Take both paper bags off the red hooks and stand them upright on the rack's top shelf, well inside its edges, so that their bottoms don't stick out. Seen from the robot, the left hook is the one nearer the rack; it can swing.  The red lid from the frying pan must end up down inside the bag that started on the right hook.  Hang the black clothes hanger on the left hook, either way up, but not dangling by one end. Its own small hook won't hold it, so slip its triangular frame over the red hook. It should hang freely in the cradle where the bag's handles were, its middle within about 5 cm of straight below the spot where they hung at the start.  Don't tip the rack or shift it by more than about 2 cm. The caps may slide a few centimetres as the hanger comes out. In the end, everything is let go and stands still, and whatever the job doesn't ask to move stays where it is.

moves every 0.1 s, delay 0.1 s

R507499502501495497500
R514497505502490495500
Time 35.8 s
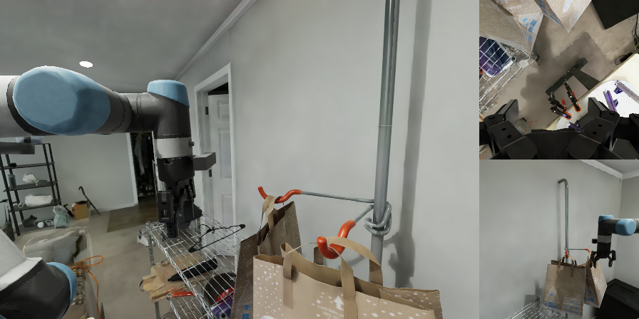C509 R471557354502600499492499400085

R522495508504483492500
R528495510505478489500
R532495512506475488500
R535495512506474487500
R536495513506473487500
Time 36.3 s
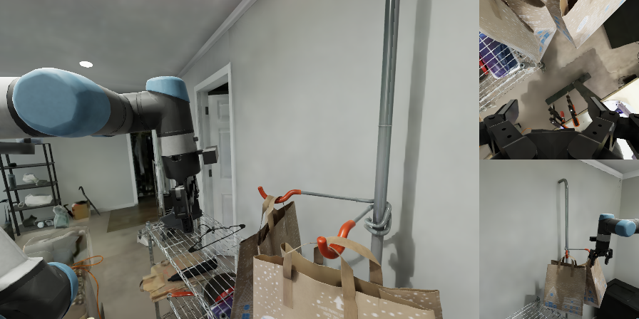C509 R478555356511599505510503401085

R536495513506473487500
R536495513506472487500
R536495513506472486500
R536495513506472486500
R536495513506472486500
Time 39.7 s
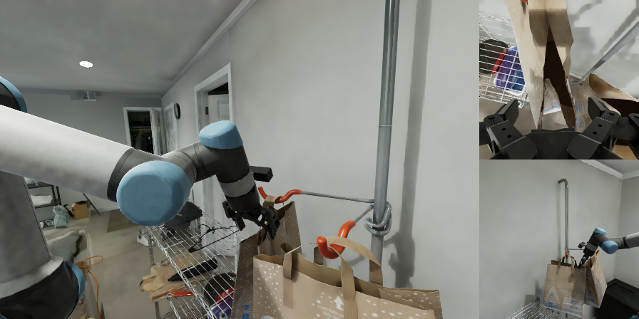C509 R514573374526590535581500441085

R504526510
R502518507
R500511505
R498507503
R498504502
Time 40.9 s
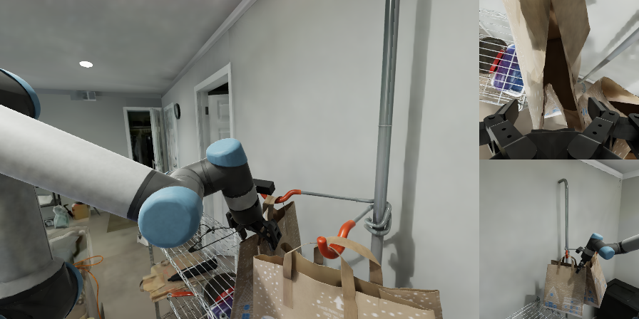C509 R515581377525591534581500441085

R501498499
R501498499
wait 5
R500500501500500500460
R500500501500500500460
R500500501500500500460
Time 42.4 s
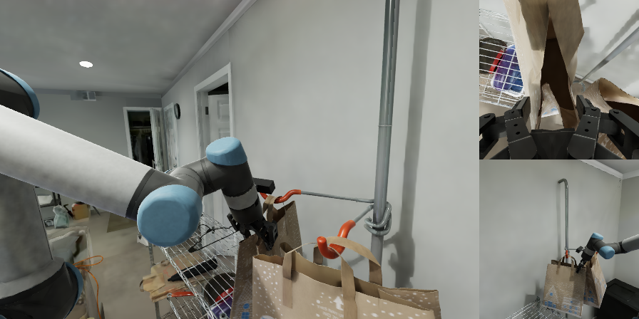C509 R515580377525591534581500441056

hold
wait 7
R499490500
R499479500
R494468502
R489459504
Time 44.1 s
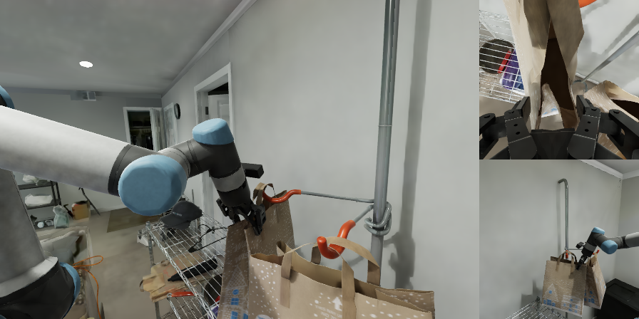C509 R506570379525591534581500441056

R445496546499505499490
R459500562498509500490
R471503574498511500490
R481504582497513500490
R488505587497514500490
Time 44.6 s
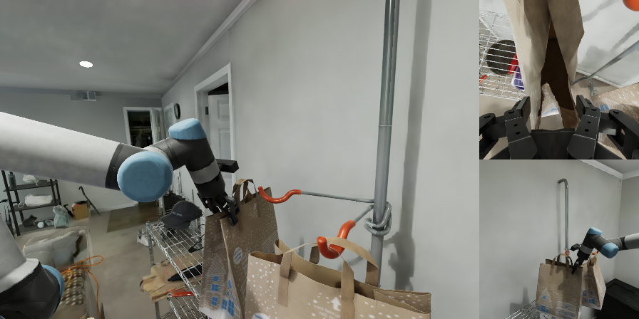C509 R492570393526591531577500436056

R491506590497515499490
R492506591497516499490
R493509589498515499490
R493511585498515499490
R495518567499511500490
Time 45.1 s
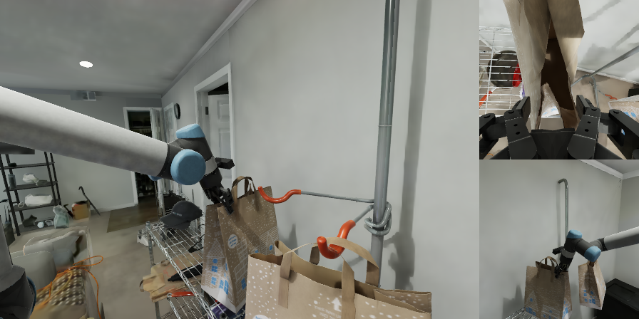C509 R489573419530593523566497425056

R496524549499508500490
R497527531499505500490
R499529518
R499521510
R500514506
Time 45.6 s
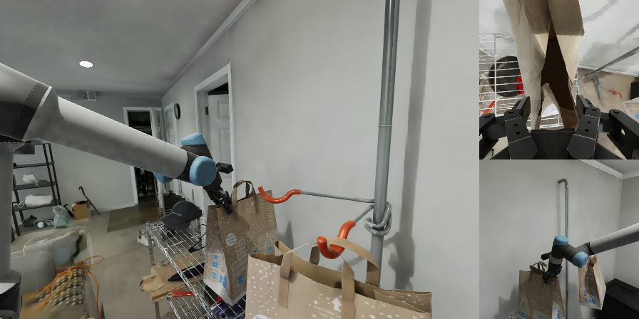C509 R488580433531593519559497420056

R499507503
R499503502
R499500502
R499500502
R499499502
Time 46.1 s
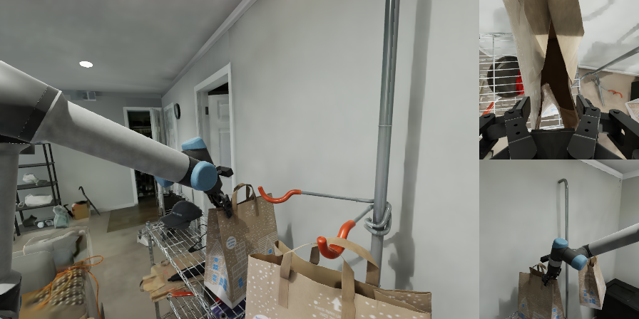C509 R488583433532593519559496419056

hold
hold
hold
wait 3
R501499500501500500529
R501499499501500500529
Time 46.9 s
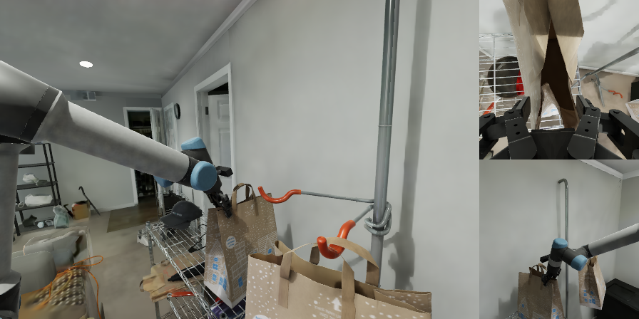C509 R487583434532593519559496419056

R500499499500500500529
R500499499500500499529
R496488496500500499525
R492476494500500499509
R485461492
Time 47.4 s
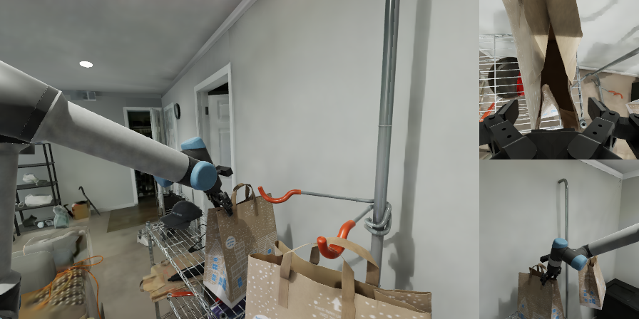C509 R487582434532593519559496419085

R479449491
R464451504500506502500
R451457517499511504500
R438472535499517506500
R430485548499521508500
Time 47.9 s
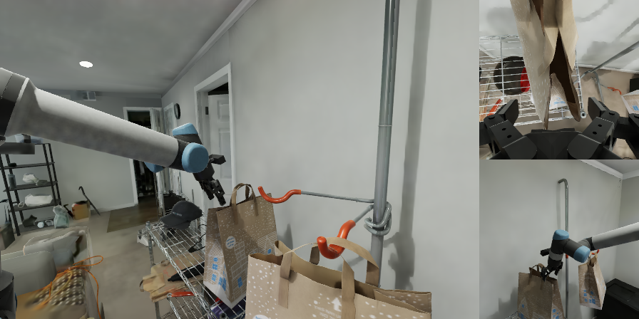C509 R480570434532593518556497417085

R429500560498521509500
R432512568497519509500
R444526575496513509500
R456537580495508509500
R474548581495500509500
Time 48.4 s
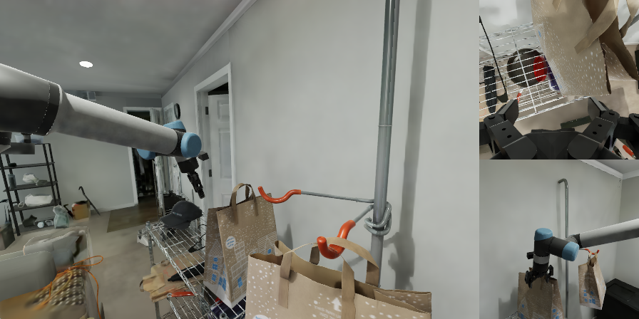C509 R460570451526596510539499408085

R488556581495494509500
R499562581495489509500
R506565580495487509500
R510567579495485509500
R512568579495484508500
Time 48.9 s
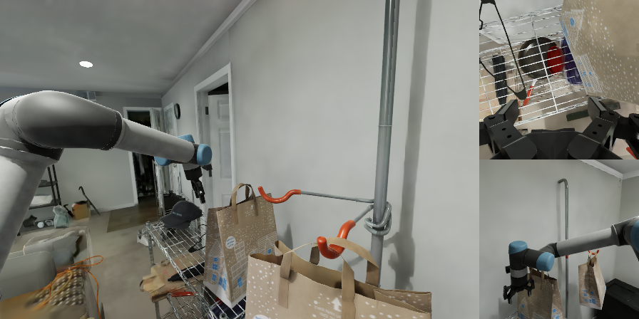C509 R457586476516598506544498410085

R513568578495483508500
R513568578495483508500
R513568577495483508500
R512567576495484508500
R510561568495486508500
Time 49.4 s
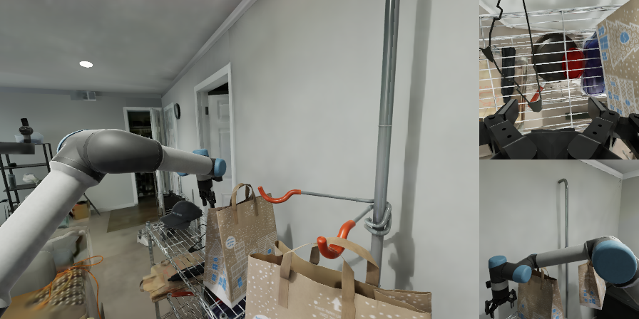C509 R461605499507600503559498419085

R509554560496487507500
R505540542497491505500
R502527526498494503500
R500516514499496502500
R498510506
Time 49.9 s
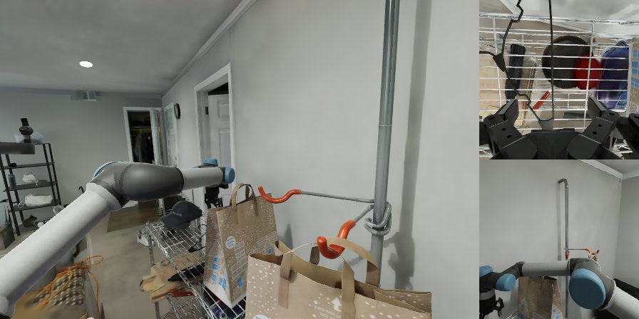C509 R464619515501600500568500426085

R498506503
R497504501
R498503501
R498502500
hold
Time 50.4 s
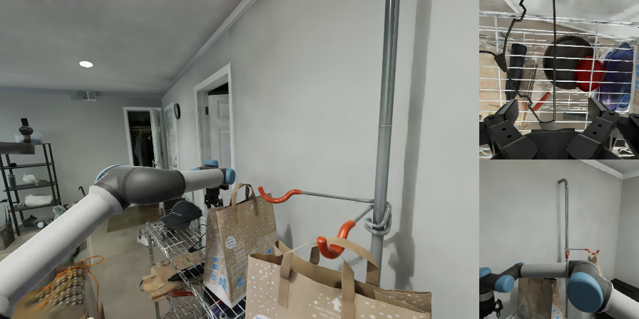C509 R464621517500600500569500427085

hold
hold
hold
R500512499500501500460
R500524498500501500460
R500541498500501500460
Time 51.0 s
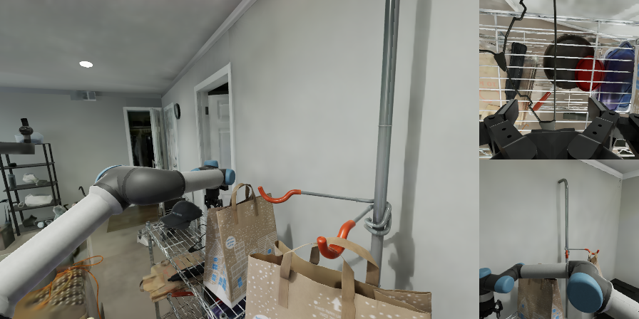C509 R464622516500600500569500427085

R500556497
R500566496500501500460
R500572496500501500463
R500569496500501500475
R501565496500501500475
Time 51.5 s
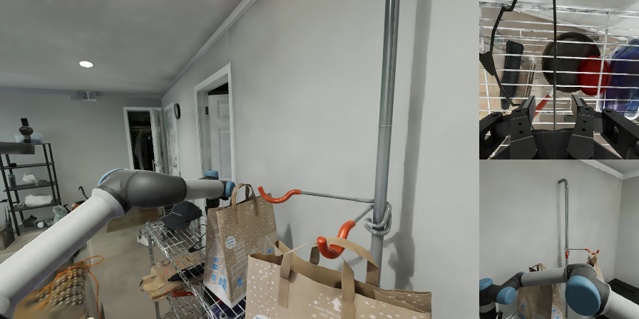C509 R463637516500600500568500427040

R501556497499501500486
R501549498
R502535498
R502523499
R502513499
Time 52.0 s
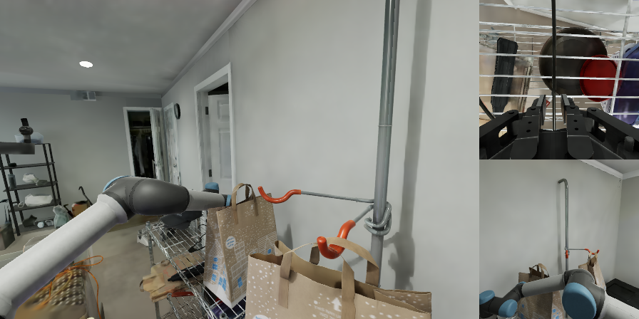C509 R463654515500600499568500427020

R502506500
R502503500
R502501500
R502500500
hold
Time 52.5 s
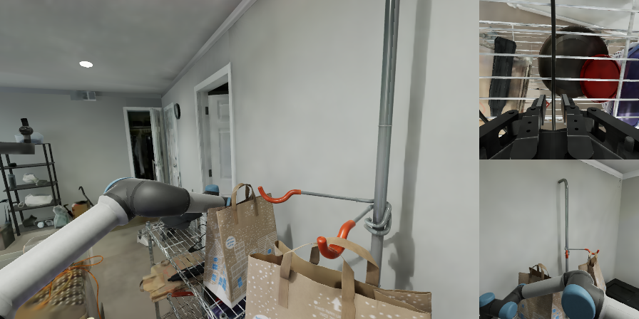C509 R463656515500600499568499426020

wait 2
R501500500
R501502500
R501502500
R500503500
R500504500
R500503500
R500504500
R500504500
R500503500
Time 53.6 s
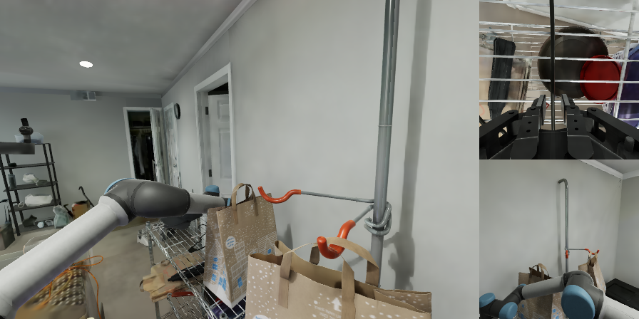C509 R464657515500600499568499426020

R500503500
R500504500
R500503500
R500504500
R500504500
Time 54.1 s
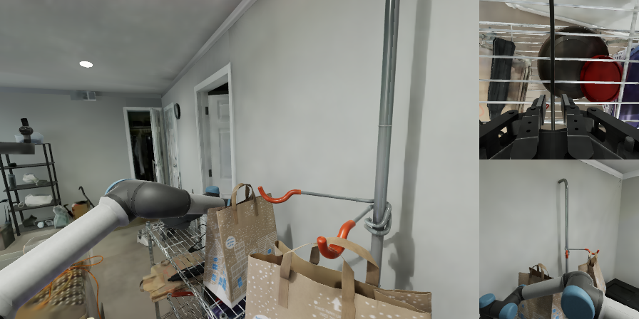C509 R464658515500600499568499426020

R499503500
R500500500
hold
R500499499
hold
R499499499500500500480
R499499499500500500480
R499499499500500500480
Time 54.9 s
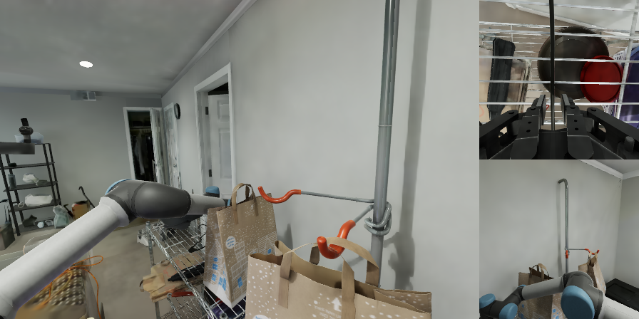C509 R464658515500600499568499426020

hold
R499498500500500500492
R499498500500500500494
R499498500500500500494
R499498500500500500494
R499498500
R499498500
R499498500
R499498500
R499498500
R499498500
R499498500
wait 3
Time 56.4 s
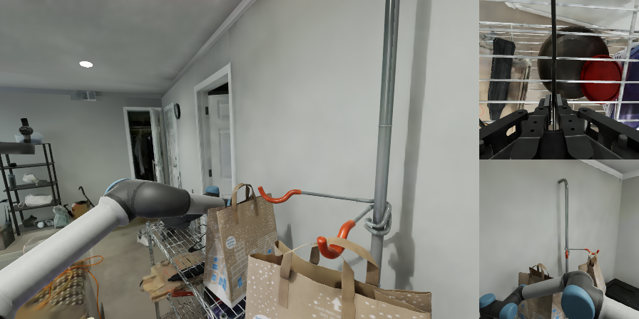C509 R464658515500600499567499426005

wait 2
R500488501
R500475501
R498457494499499499494
R496442487498498498494
R491431470496495496494
R486425454495492493494
R482422441493490492494
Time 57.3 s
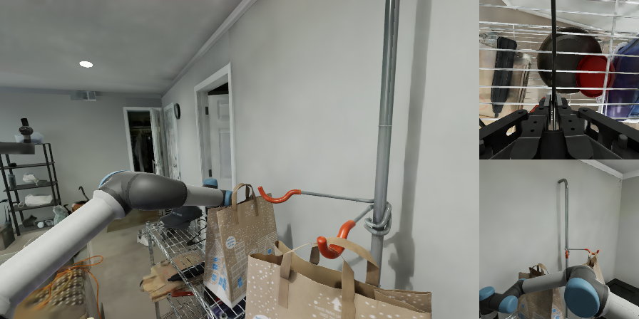C509 R463644512502600498569497427005

R480420432492488490494
R478420428492488490494
R478419425492487489494
R478419424491487489494
R479419424491487488494
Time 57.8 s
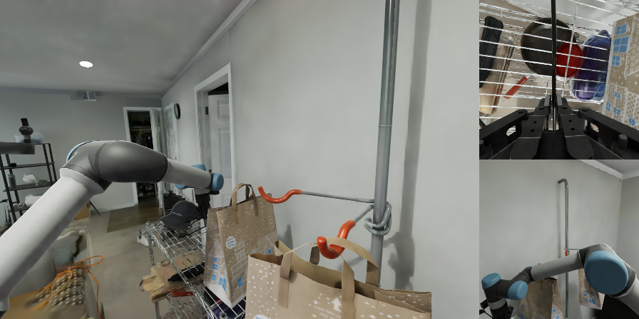C509 R457620493512599491576485437005

R481419423491488488494
R484419423491488487494
R488419422490488486494
R491419422490488485494
R495419422490488483494
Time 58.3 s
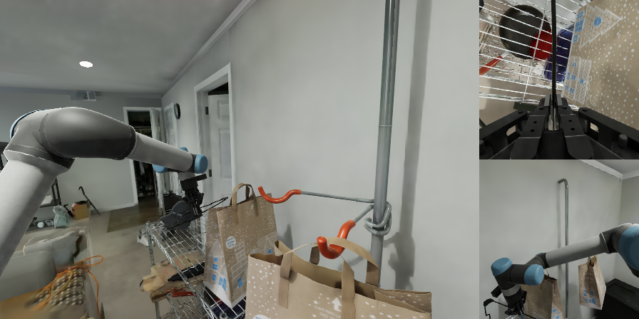C509 R452595470527595485580469449005

R498419422490489482494
R502419422490489481494
R506419421490489480494
R510420421490489479494
R513420422490489478494
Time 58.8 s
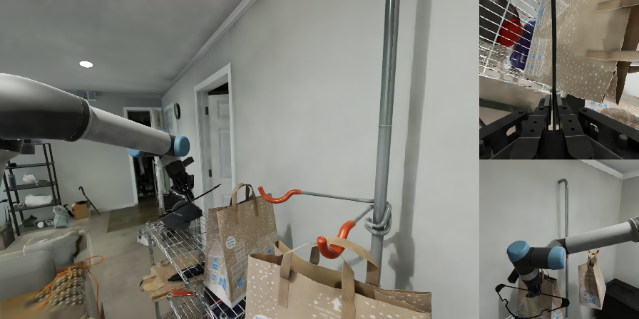C509 R452570446547586480577449462005

R517423423490490477494
R520426424490490476494
R526432426489491475494
R531437428489492475494
R539447431490494474494
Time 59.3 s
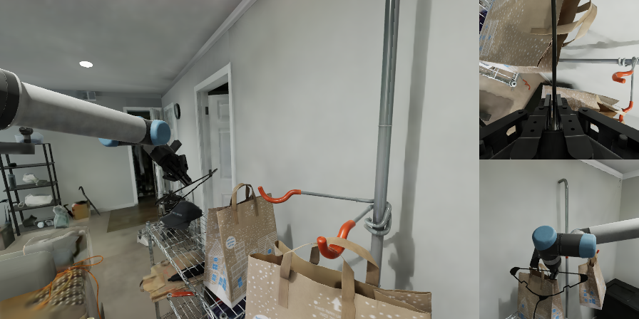C509 R457547424568570479566429476005

R545454434490495474494
R552467439490496474494
R557477444491498474494
R560489451491499475494
R562498456492501476494
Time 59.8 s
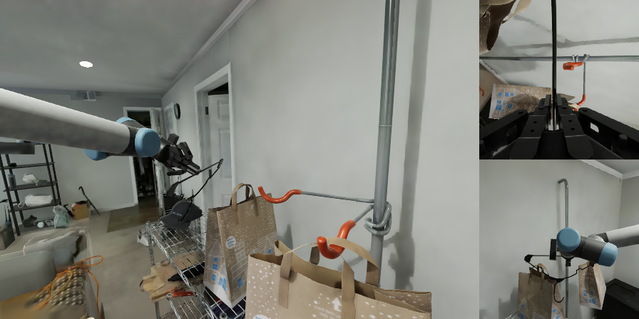C509 R471534405586547478545412487005

R563505460493502477494
R564509462493502478494
R561512465493502480494
R559513467494502481494
R545511474495502485494
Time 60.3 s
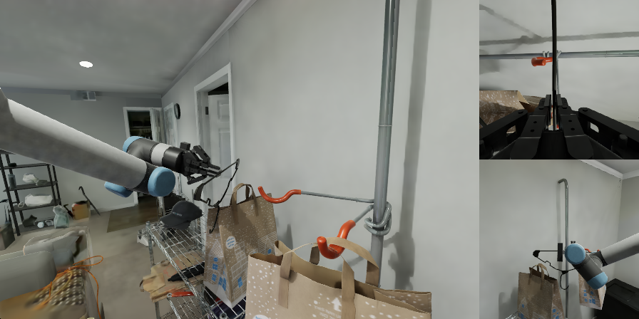C509 R489534395594524476523403492005

R532509480496502490494
R520508487497501494494
R511506493498501497494
R506505497
R504505499
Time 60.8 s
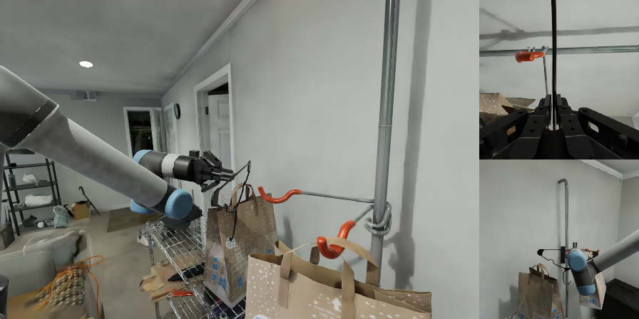C509 R498535390596513474512401495005

R503504500
R503504500
R502503500
hold
hold
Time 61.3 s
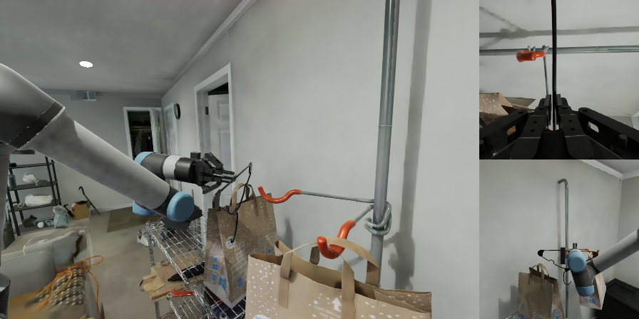C509 R499536389596513474512401496005

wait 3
R510500497
R520502494500499500494
R532503490
R541505488499499501494
R546506486
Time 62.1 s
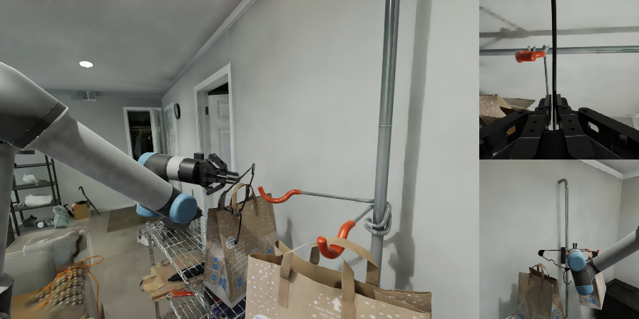C509 R503537388596513474513401496005

R549506485499498501494
R547510486
R544514487
R536519489
R529524491
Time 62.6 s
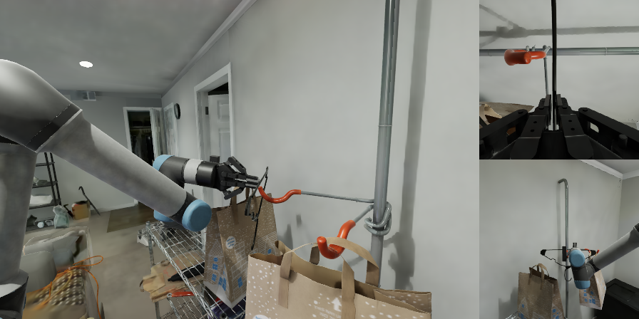C509 R516540384596514475514401497005

R521526494
R515527496
R510526497
R506525498
R503523499
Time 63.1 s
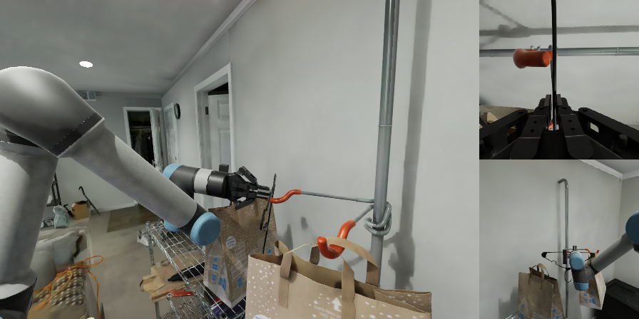C509 R523547383596514476514401497005

R501522499
R500517499
R500512499
R500507499
R500504499
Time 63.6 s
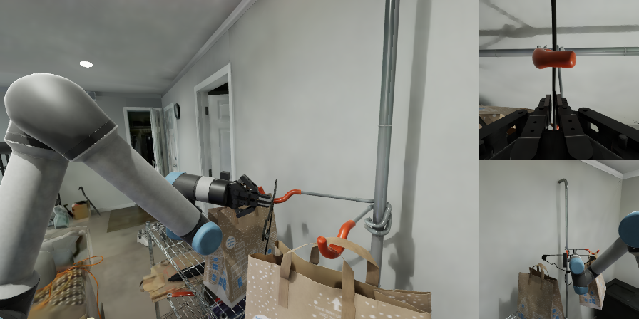C509 R523553382596514476513401497005

R500502500
R500502500
hold
hold
hold
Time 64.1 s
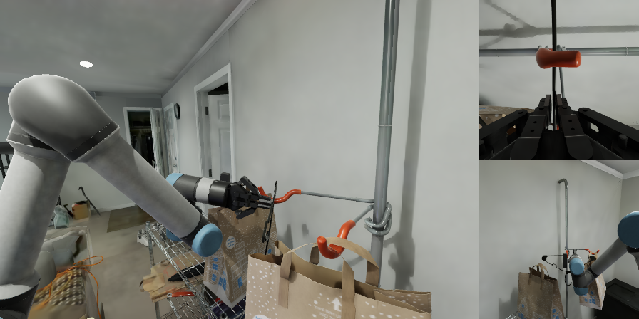C509 R524554382596514476514401497005

hold
hold
R499499500499500500524
R499499500499500500524
R499499500499500500524
R499499500500500500524
